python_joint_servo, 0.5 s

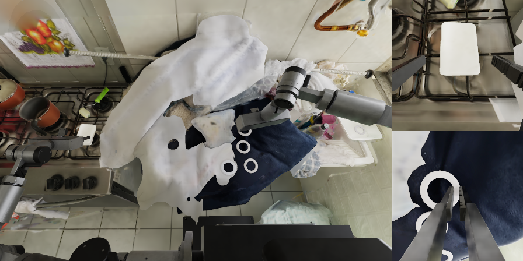R joints 27 102 -23 -57 113 76 53, 455 -68 213, 27 -1 -96, 18 -98 6, 8. L joints 36 11 -35 -83 -81 54 -3, 466 718 100, 57 2 -82, 0 -100 -3, 92. Camera 83 159 893, 47 0 -88, 0 -100 0
right.servo_j([0.468, 1.781, -0.401, -1.002, 1.976, 1.324, 0.933])
right.gripper.move(0.008)
left.servo_j([0.625, 0.193, -0.617, -1.457, -1.408, 0.947, -0.044])
left.gripper.move(0.092)

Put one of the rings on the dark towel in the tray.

right.servo_j([0.499, 1.759, -0.383, -1.001, 1.994, 1.351, 0.906])
right.gripper.move(0.001)
